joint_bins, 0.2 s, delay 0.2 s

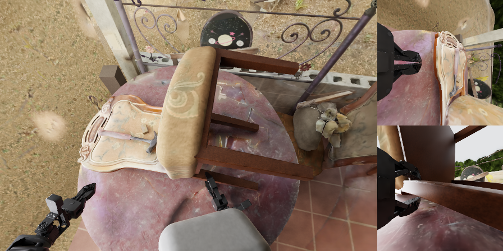R joints 27 -18 34 -108 -96 -13 15, 351 -14 63, 90 42 -9, -13 5 -99, 57. L joints 107 71 45 -96 74 -33 -14, 294 552 69, 81 -19 -56, -23 -97 0, 0. Camera 158 11 960, 47 7 -88, 3 -100 -6

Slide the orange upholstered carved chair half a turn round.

130 130 130 127 131 124 127 52 128 129 128 130 128 127 125 0
